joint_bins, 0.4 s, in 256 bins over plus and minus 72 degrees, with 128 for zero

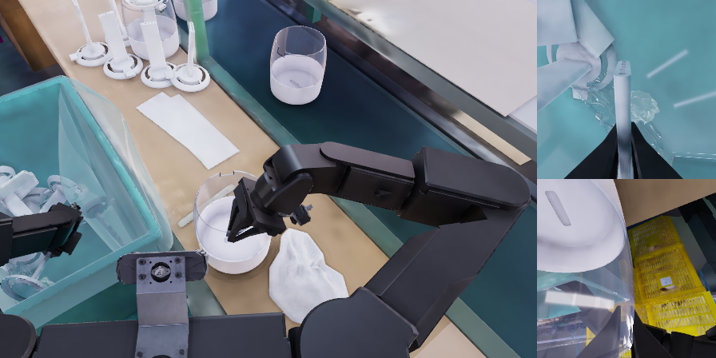R joints -82 49 79 -126 79 -25 -62, 245 -69 167, -24 60 -76, -97 -21 14, 8. L joints 62 -44 -112 73 71 34 -68, 411 432 -190, -11 52 -85, -24 -84 -49, 10. Camera -88 -90 778, 59 -6 -80, -7 -100 3

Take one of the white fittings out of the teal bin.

128 128 128 128 128 127 129 0 128 128 128 128 128 128 128 0
